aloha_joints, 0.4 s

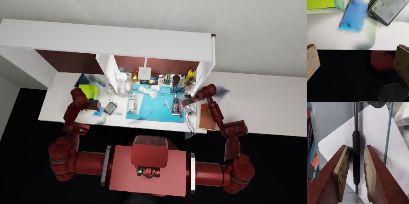R joints 150 -72 -131 -74 47 105 8, 472 -254 62, 14 6 -99, 42 -91 0, 14. L joints 43 71 -63 -111 -53 140 -52, 327 422 173, -3 3 -100, 1 -100 -3, 74. Camera 35 -10 1263, 33 2 -94, 9 -100 1
[0.759, 1.242, -1.098, -1.946, -0.932, 2.450, -0.911, 1.00, 2.626, -1.256, -2.283, -1.284, 0.818, 1.840, 0.144, 0.19]

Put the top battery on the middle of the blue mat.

[0.759, 1.242, -1.098, -1.946, -0.932, 2.450, -0.911, 1.00, 2.617, -1.270, -2.223, -1.301, 0.781, 1.889, 0.124, 0.28]
